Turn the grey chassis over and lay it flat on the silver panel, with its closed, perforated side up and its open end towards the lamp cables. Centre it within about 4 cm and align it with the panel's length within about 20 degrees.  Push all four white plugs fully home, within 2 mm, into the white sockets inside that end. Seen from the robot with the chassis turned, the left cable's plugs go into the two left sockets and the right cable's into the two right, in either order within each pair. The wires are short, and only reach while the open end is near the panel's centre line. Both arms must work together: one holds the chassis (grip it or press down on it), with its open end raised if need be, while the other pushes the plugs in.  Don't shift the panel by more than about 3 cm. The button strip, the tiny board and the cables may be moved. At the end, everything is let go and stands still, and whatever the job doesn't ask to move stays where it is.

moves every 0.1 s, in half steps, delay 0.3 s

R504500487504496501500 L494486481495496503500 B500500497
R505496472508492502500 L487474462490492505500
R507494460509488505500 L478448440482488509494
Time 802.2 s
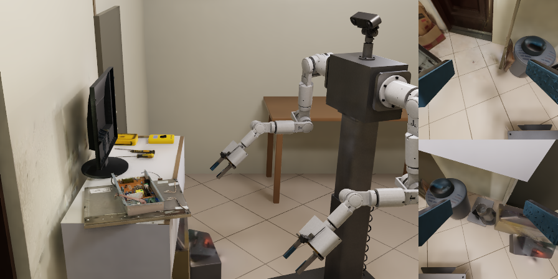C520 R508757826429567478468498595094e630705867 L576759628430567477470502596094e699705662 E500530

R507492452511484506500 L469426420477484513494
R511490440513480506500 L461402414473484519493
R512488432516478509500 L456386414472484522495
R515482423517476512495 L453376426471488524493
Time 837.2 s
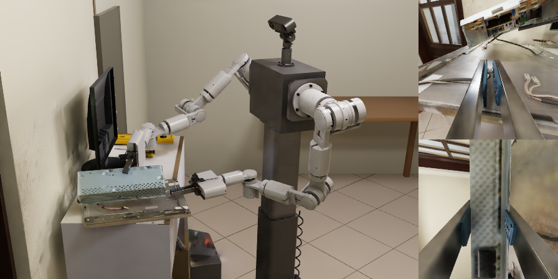C520 R423687665484526405496596527030e488665786 L466703661408507463463501593006e595705651 E500530

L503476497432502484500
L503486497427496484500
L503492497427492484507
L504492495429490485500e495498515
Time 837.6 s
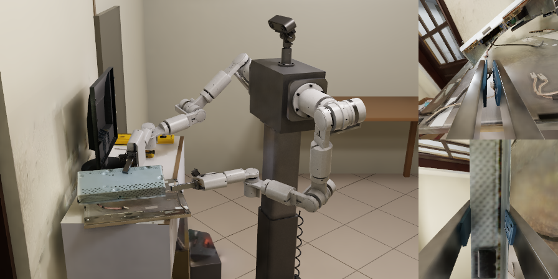C520 R423687665484526405496596527030e488665786 L467698661406503465469539587005e595705648 E500530

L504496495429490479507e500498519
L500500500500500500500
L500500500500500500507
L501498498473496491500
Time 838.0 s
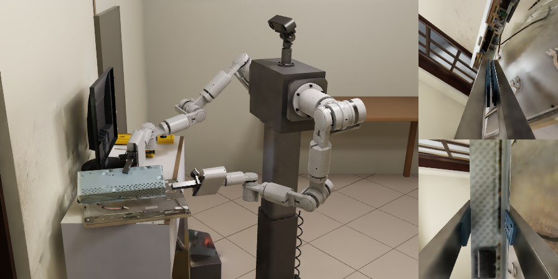C520 R423687665484526405496596527030e488665786 L467696660408494461474583549001e593705649 E500530

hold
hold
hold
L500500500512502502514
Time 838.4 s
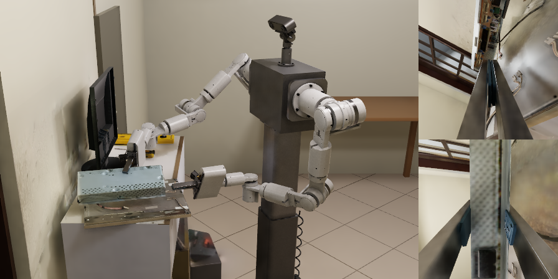C520 R423687665484526405496596527030e488665786 L467696660408494460476587542000e594705650 E500530

L499498502526504504506
L498500506544504508500
L498502506557504513500
L498506506561504514507
L496510505561504512507
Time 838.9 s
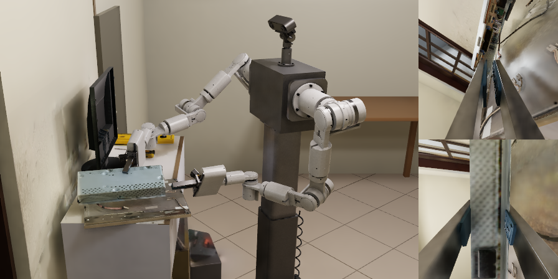C520 R423687665484526405496596527030e488665786 L467696660408497461474580555005e594705650 E500530

L495516503561502514505
L494520500563498515500
L493526496552498515500
L493532496544498515500
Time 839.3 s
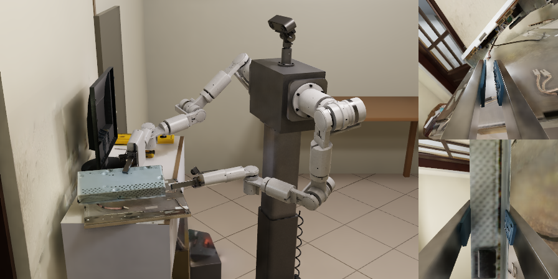C520 R423687665484526405496596527030e488665786 L466697661407505464469542585010e596705652 E500530

L495524496527498509500
L497516497511498506500
L499508497
Le495500490
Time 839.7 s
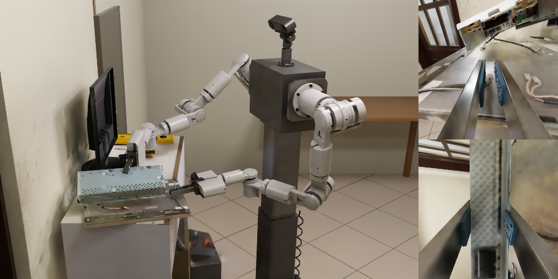C520 R423687665484526405496596527030e488665786 L465703661407509465465504594011e596705652 E500530

Le494500492
hold
hold
hold
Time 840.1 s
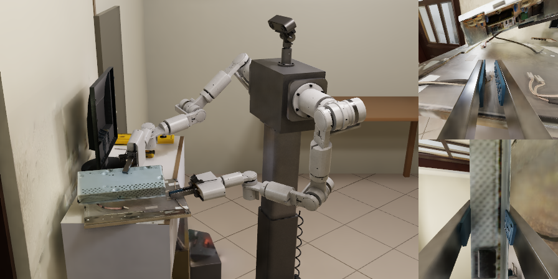C520 R423687665484526405496596527030e488665786 L465704660407508465465500593011e596705651 E500530

L499502502
L497502503
L497504503
L499506502
L500506500
L500506500
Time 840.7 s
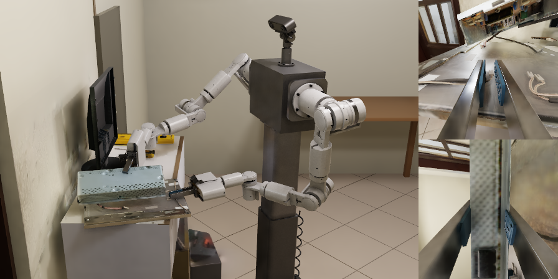C520 R423687665484526405496596527030e488665786 L465705661407508465465500594011e595705650 E500530

L500506500
L500506500
hold
hold
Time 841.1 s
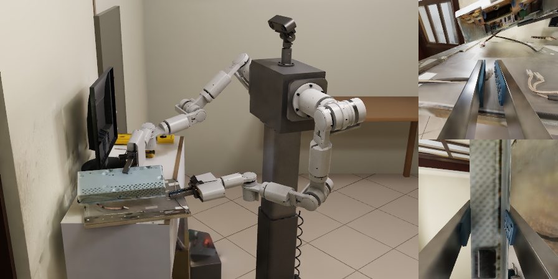C520 R423687665484526405496596527030e488665786 L464706661407508465465500594011e595705650 E500530

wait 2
L500498500
L500496500
L500494500
L498490499
L497496501
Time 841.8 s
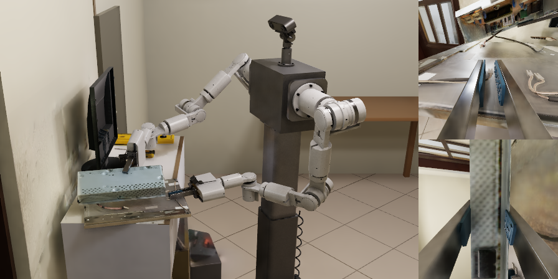C520 R423687665484526405496596527030e488665786 L464706661407507465465500594011e595705650 E500530

L499502502
L500504500
L500504500
L500504500
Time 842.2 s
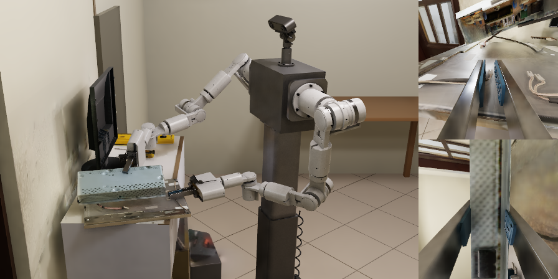C520 R423687665484526405496596527030e488665786 L464705661407508465465500594011e595705650 E500530

L500504500
hold
hold
hold
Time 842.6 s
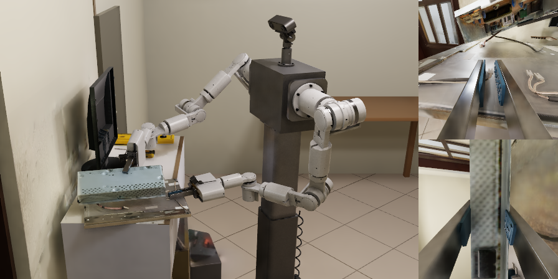C520 R423687665484526405496596527030e488665786 L464706661407507465465500594011e594705650 E500530

hold
L500500500500500500495
L500500500500500500495
L500500500500500500495
L500500500500500500495
L500502500501500498495
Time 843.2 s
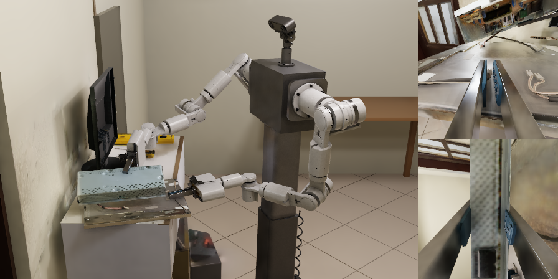C520 R423687665484526405496596527030e488665786 L464706661407507465465500594007e594705650 E500530

L500500500500500500495
L500496500500500500507
L500494500
L502488501
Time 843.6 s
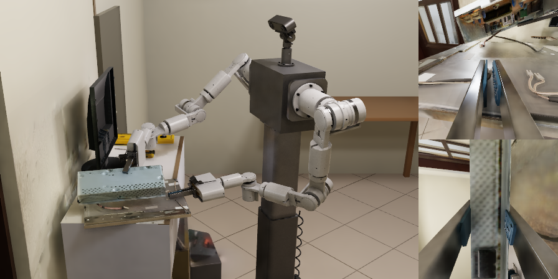C520 R423687665484526405496596527030e488665786 L464706661407507465465500594006e594705650 E500530

L504484499
L504488501
L502492501
L502496501
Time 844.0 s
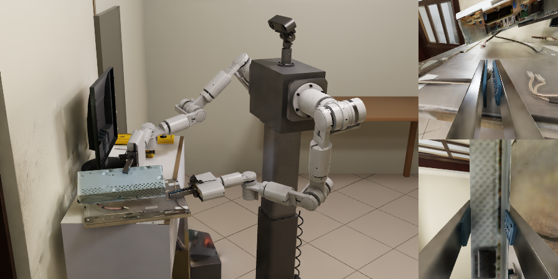C520 R423687665484526405496596527030e488665786 L464705661407508465464501593006e595705651 E500530

L500498500
hold
hold
hold
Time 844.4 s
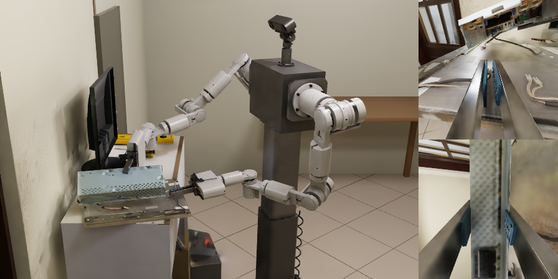C520 R423687665484526405496596527030e488665786 L465703661407508465464500593006e595705651 E500530

L501490498490500499500
L503480499479500499500
L504472499456500494500
L504466499434500489500
L503476499431498485500
L503486497430498483500
L505492497429496480500
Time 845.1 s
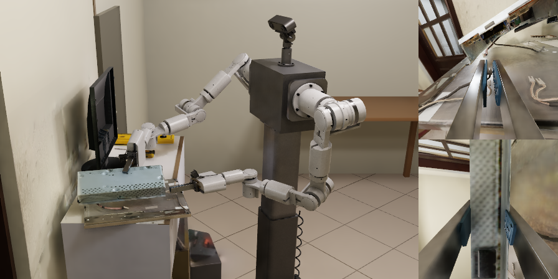C520 R423687665484526405496596527030e488665786 L466699661407503463465526590006e595705650 E500530

L505496497429494479500
L503498497430494477500
L504500493430494475500
L506502494435494468500
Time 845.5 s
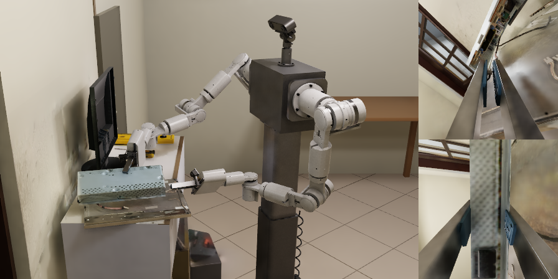C520 R423687665484526405496596527030e488665786 L466696660408495462471574560006e594705648 E500530

L506504494437494462500e519502519
L507506492439496461500
L508506490440498459500
R503502499 L508506490440498459500
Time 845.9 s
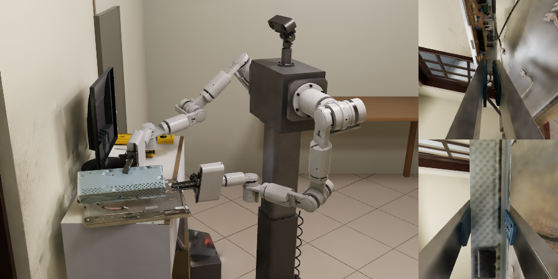C520 R423687665484526405496596527030e488665786 L467696659408496461491599510006e594705649 E500530

R507504498 L508506490439500461500
R513506498499500502490 L508506490438502465500
R518510496499498504490 L508506490434502470500
R518512496 L508506490432504471500
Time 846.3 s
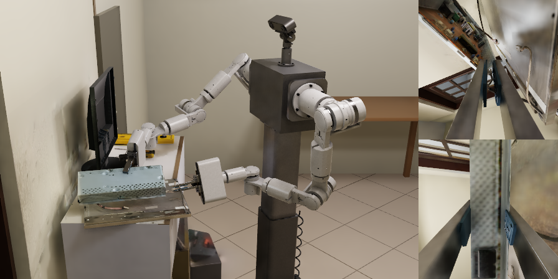C520 R424687665484526405496596527030e488665786 L469697657409505459522590462006e597705652 E500530

R520510496499500502490 L508504488432504471500
R516506497 L505502491449502481500
R509508497499498502490 L502502494466500489500
R504504499 L501500496483500494500
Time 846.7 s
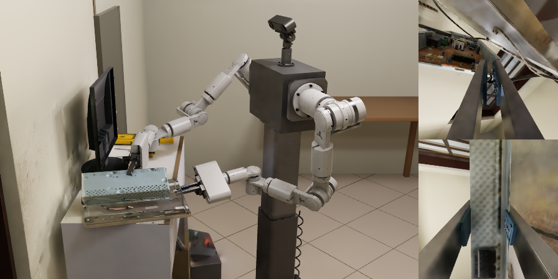C520 R427689664485525404494596526030e490668787 L471699655410507458538557427006e598705651 E500530

Re495500509
hold
hold
hold
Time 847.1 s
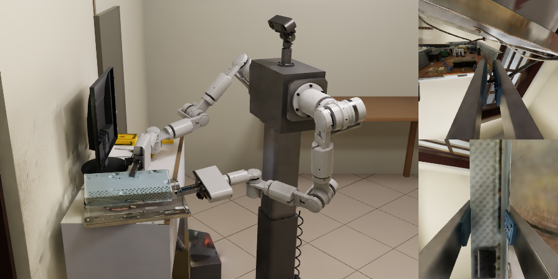C520 R429690664485524404492596526030e492670787 L471699654410504457542530414006e598705649 E500530

hold
hold
hold
hold
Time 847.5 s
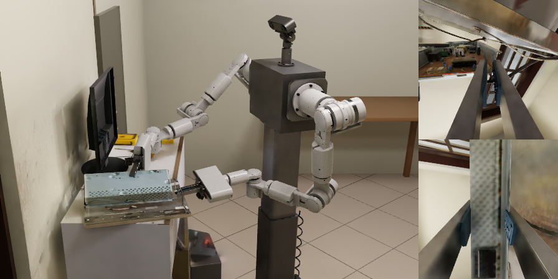C520 R429690664485524404492596526030e491670788 L471699653410504457542530414006e598705648 E500530

hold
L498500499
L496498499
L494498500
L494500500
L494498498
L494498498
L494498498499500502500
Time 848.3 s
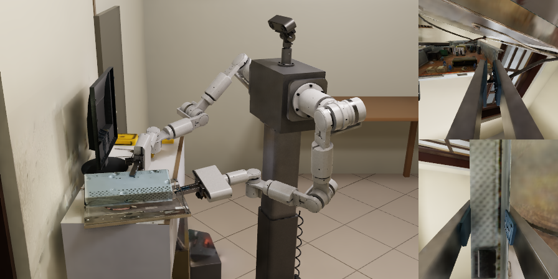C520 R430690664485524404492596526030e491670788 L471698653410504457542530414006e598705648 E500530

L494500498
L495500496
L495498496
L496500499
